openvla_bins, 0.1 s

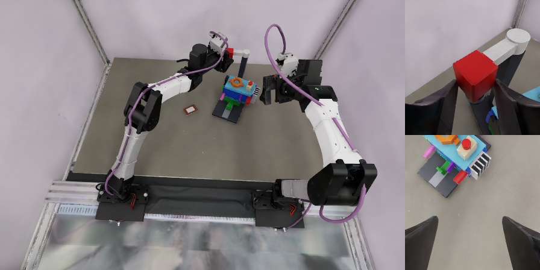R 269 -156 811, -25 -33 91, 96 -23 18, 86. L 110 -346 939, 73 -58 38, 69 63 -36, 48. Camera 869, 2 -49 -87

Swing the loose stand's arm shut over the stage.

128 128 128 128 128 128 249 127 128 129 128 128 128 132
